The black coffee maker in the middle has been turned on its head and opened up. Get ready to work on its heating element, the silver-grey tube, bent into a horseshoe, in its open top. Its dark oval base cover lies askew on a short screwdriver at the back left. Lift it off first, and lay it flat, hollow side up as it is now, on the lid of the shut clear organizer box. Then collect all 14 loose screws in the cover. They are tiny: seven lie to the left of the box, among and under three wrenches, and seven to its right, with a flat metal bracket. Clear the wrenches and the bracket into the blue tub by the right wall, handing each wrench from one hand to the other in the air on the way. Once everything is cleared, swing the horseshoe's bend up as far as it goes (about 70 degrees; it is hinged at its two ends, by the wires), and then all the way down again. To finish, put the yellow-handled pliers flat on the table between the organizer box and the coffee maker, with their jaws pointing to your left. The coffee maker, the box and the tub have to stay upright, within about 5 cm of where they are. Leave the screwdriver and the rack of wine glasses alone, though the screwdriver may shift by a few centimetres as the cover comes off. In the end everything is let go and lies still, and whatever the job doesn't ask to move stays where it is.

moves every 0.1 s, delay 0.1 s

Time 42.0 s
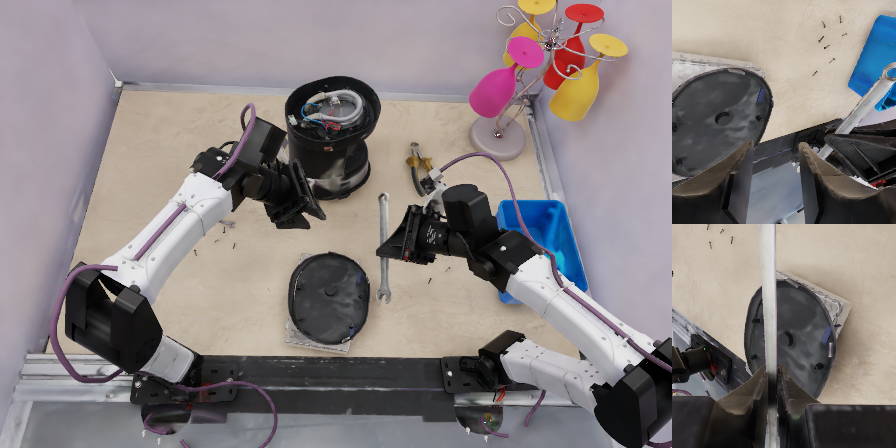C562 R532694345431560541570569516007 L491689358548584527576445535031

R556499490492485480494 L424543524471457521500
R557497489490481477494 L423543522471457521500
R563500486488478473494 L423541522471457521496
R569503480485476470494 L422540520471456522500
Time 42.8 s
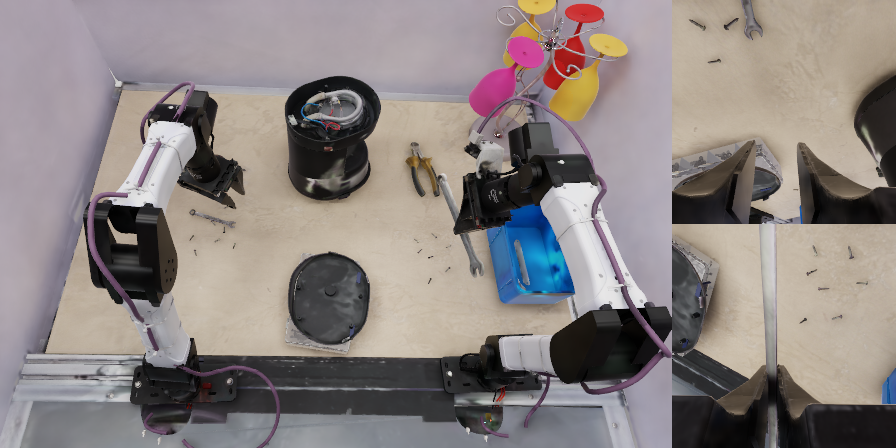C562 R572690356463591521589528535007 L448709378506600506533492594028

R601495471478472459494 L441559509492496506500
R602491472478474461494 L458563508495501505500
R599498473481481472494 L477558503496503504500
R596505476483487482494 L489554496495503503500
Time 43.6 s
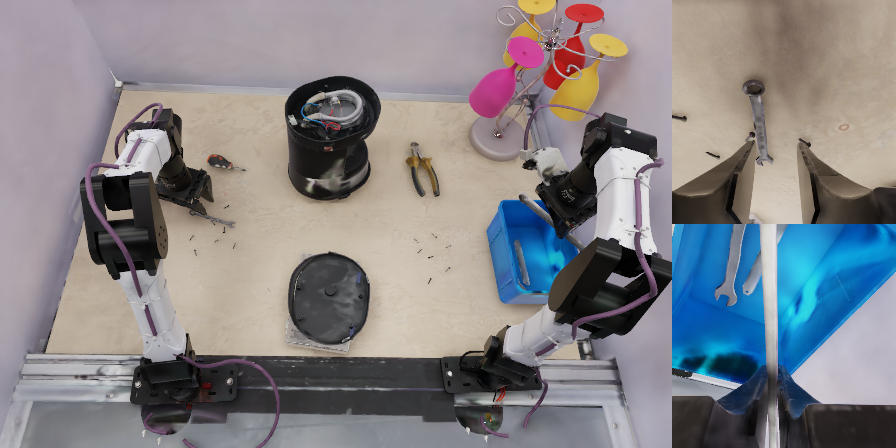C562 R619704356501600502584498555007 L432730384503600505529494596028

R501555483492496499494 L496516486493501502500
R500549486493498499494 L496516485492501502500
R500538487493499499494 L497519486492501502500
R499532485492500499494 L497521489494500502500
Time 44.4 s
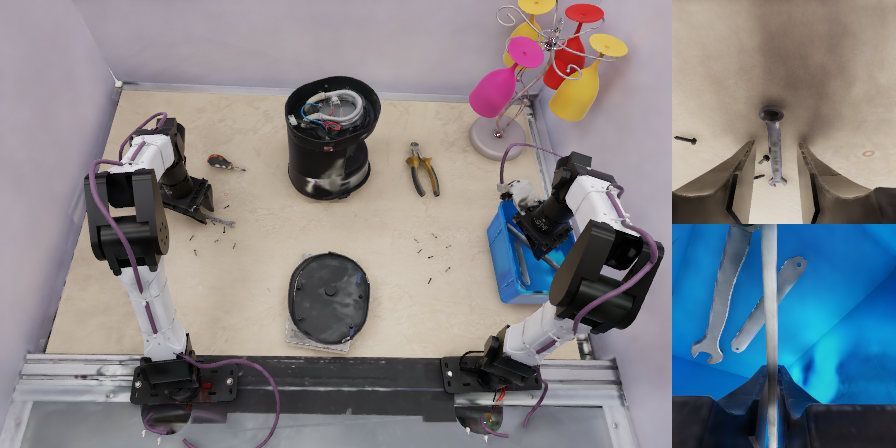C562 R619725356499600506582497558007 L431735380501600499530501595028

R494513486503497508494 L499502500
R494510488505497508494 L499502500
R494506488503497506494
R494502488501498504494 L499502500
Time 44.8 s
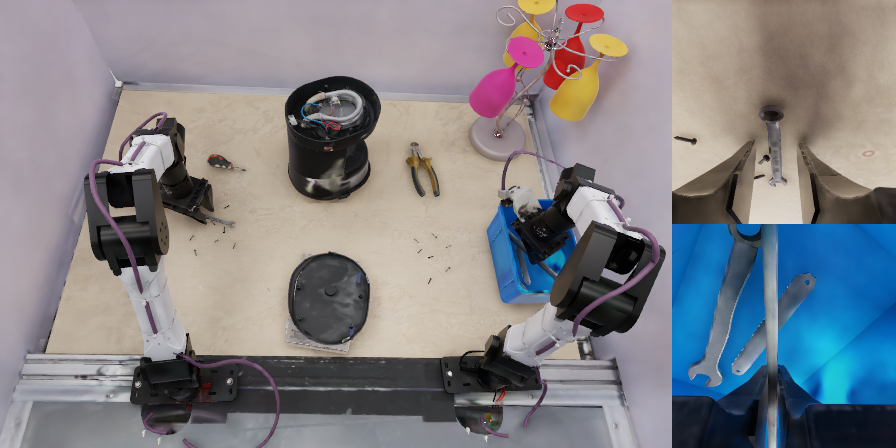C562 R619729356493599512581498559007 L431735380501600499530500595028

R494499487498498502494 L499502500
R494498487497499501494
R494498487497499501494 L499502500
R495498487497499501494
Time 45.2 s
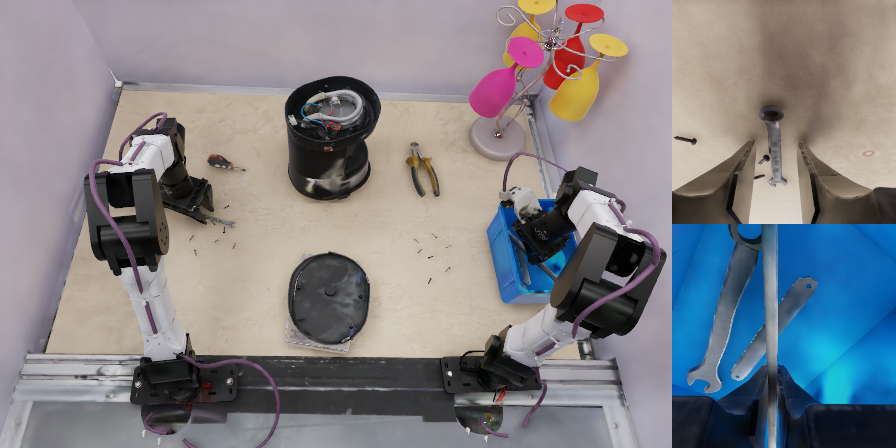C562 R619729357493599513581498559007 L431735380501600499530500595028

R495498487497499501494
R495499487496499502494
R496501487495500502494
R496502488495500502494
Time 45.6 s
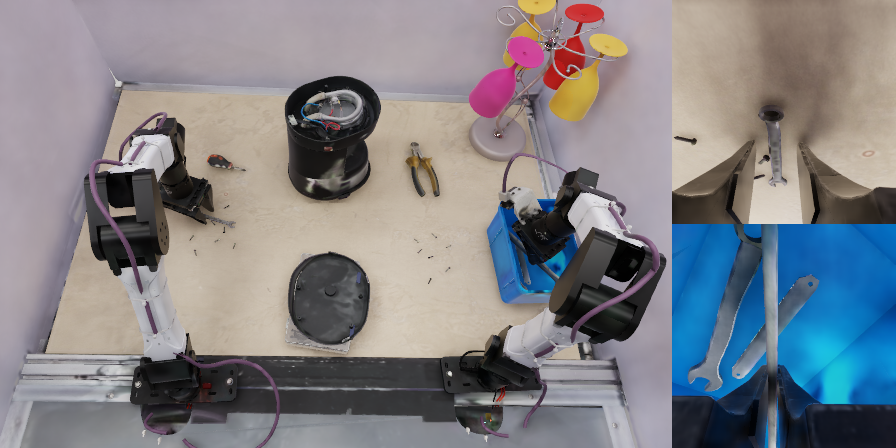C562 R618728356493599515580497561007 L431735380501600499530500595028

R497502490495501502494
R498502492496501501494
R499501496
hold
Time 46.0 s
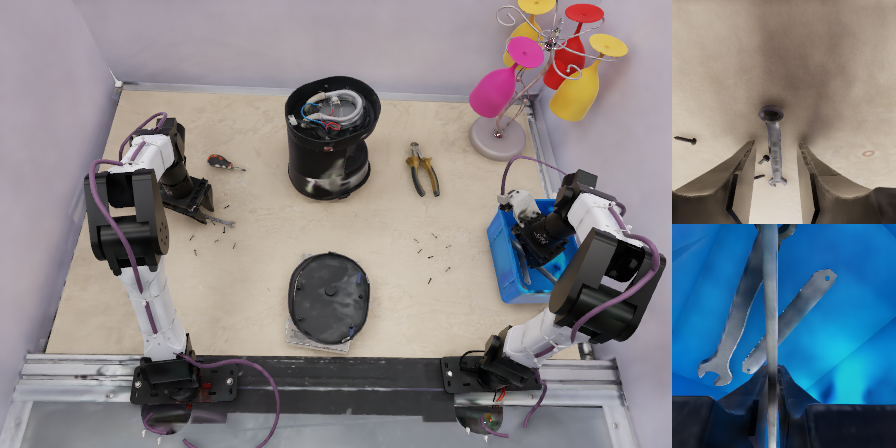C562 R617728354491599511579500561007 L431735380501600499530500595028

hold
hold
R501500500500501500514 L499502500500500500472
R501500500500501500512 L499503500500500500472
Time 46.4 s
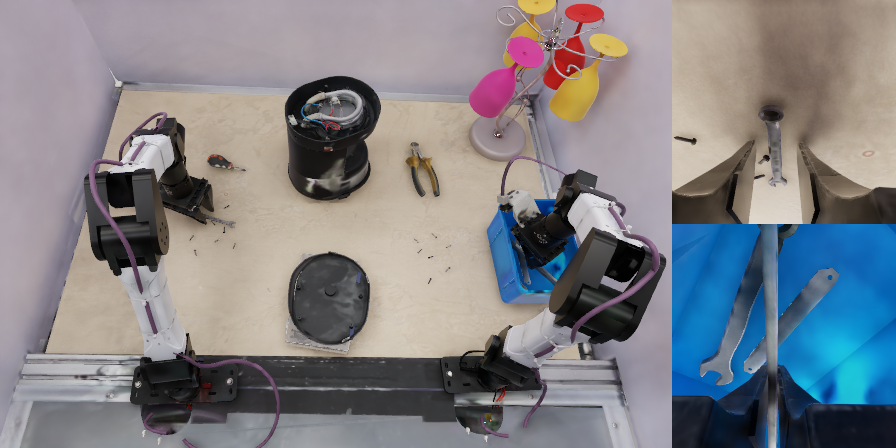C562 R617728354491599511579500561007 L432735381502600501530499595018

R501499500500501500511 L499502497498500501482
R501498500 L499501495498500501492
R501489500 L499500497498500501492
R501481500 L499498499498500501492
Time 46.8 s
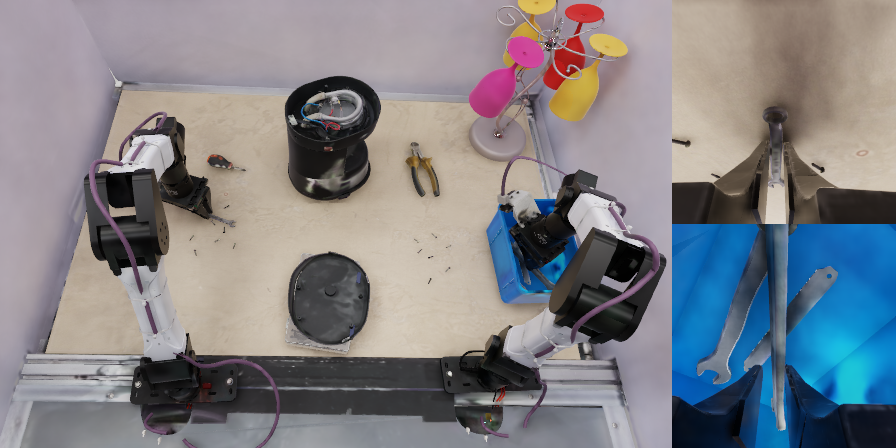C562 R617728354491599511580500561018 L432735381502600501530499595009

R501468500 L499487499
R501456502 L499477498
R501442504 L506457491500503499492
R500434501 L515438486503506497492
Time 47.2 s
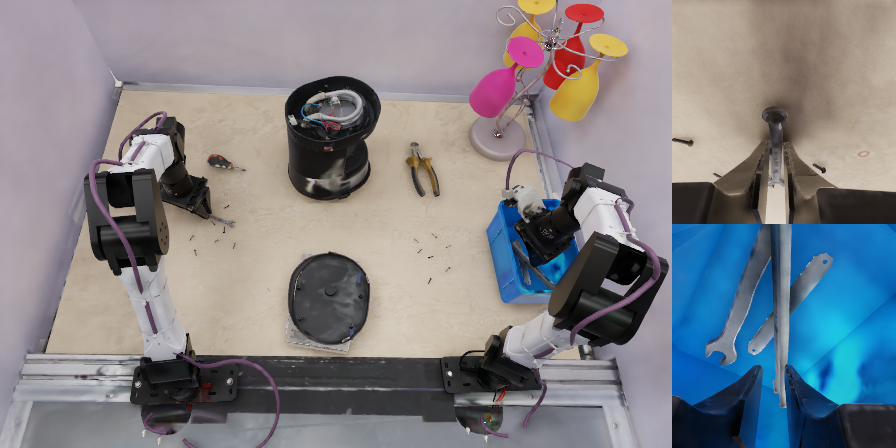C562 R618719354491599511580500560018 L431734381500600499530501595009

R487431495500503505500 L535427473509516492492
R473432488499506510500 L551418463516524488492
R449448480498510518500 L569425451520532484492
R431463476498514525500 L579438443519536481492
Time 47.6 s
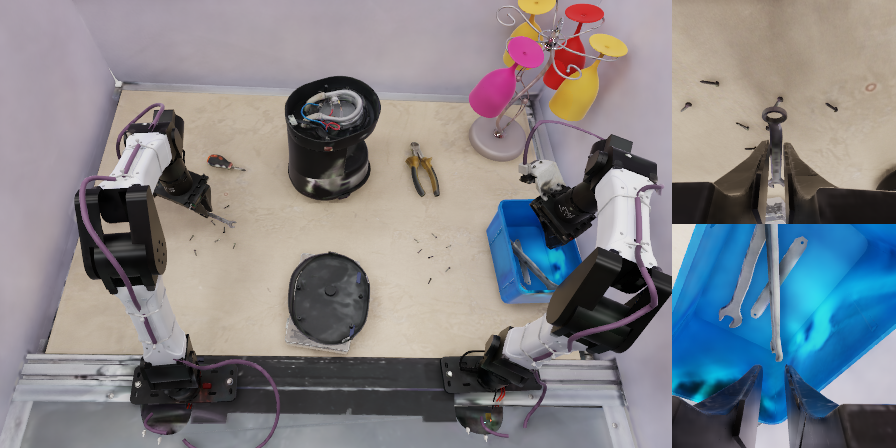C562 R616699354489598514582501557018 L440718372505600509544490589009

R416476475498515529508 L581450443518537480492
R412482477499517531508 L580456447519537480492
R410487478499518532510 L584456454520537479492
R411489479498519532505 L587455459521537478492
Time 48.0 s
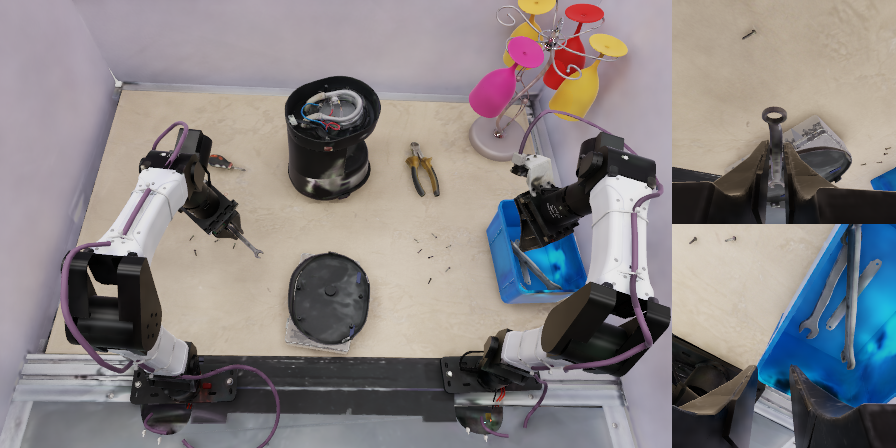C562 R593693347468593517586521546026 L461708354523596518570471566009

R412487483499520533508 L593457471522537478492
R413486486500520533505 L596461479521536478492
R416485491501520532506 L599466493521536478492
R419484495501520531500 L600468504520535477492
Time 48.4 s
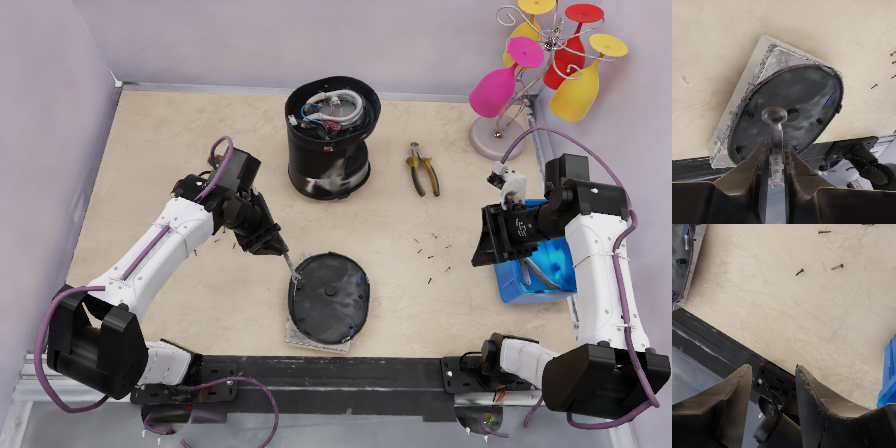C562 R569691337448583522584544533034 L488701345544587522582451530009

R424483499501519530500 L596470512519533478492
R428483502501519529500 L594465518520532477492
R432486508501516523500 L581460516518524480492
R434489513502513517500 L568459513514516483492
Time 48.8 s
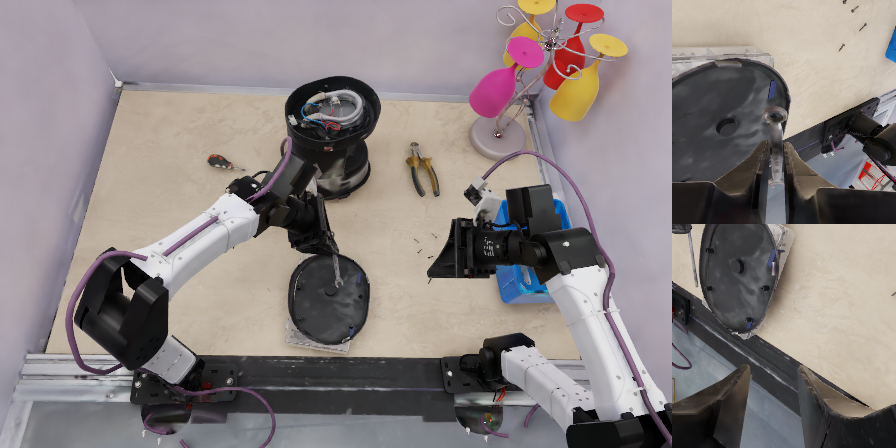C562 R548689330434569528575562523036 L512702349559579516580440502009

R438498523502511511500 L545462507509510487492
R441507531503511508500 L528466503506506489492
R450515536503511506500 L516471500504504491492
R457516536505509505500 L513472499503504491492
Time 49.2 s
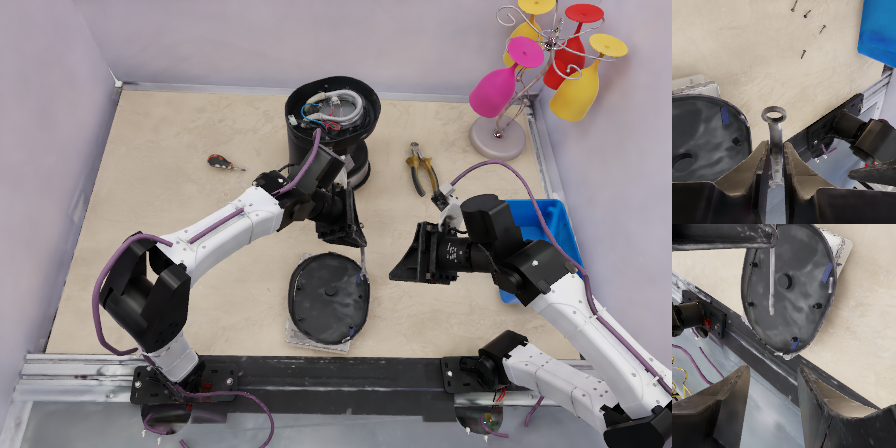C562 R532693332432567528573566518036 L520699351563575517577437494009

R466509532507507506500 L513472498503504492492
R471501527508505507500 L513472498503504492492
R478496521508503506500 L512474498503503492492
R484495515506502505500 L508481497502503494492
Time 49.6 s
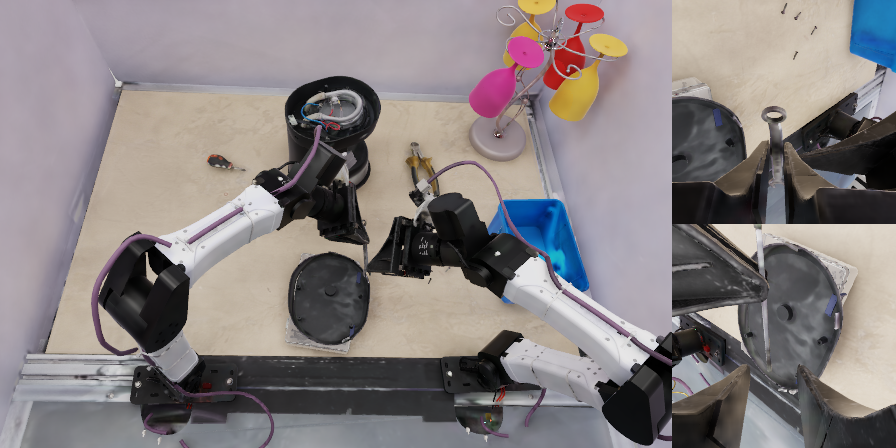C562 R525697337433567532573567515036 L522695352567573518574434492008

R489495511505501504500 L504489496501502496492
R490495509505501504500 L501491497
R491496508505500504500 L500492499
R491496507504500504500 L500493500
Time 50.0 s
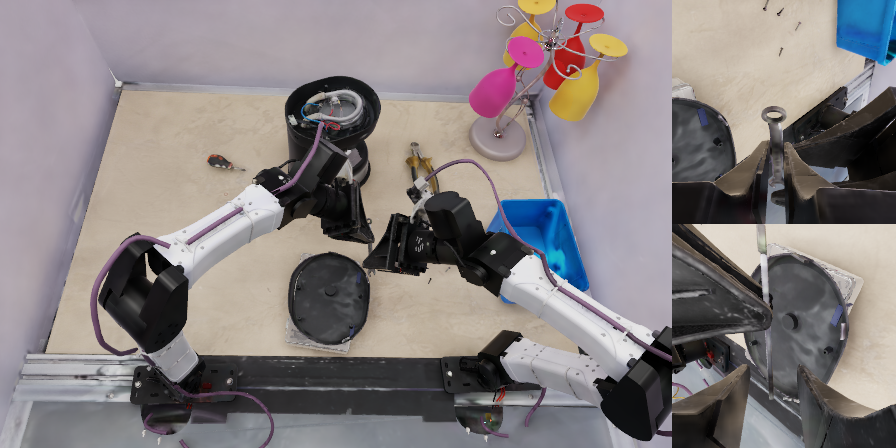C562 R524697338432565534572567515036 L524694351569571516572432490008

R492497506504500503500 L500496500
R494497504503500502500
R496498503
R498499502 L499502501
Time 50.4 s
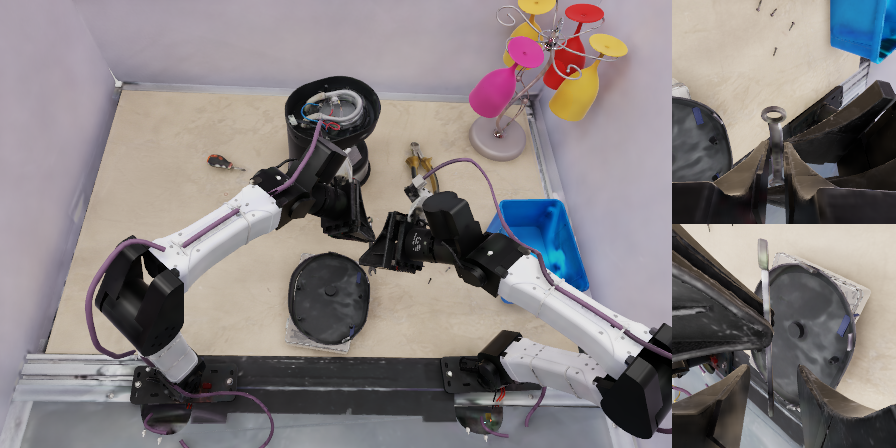C562 R522696340431562536571569517036 L524692350570570517572431489009

L499502501
L499502501
L499502501
L499502501
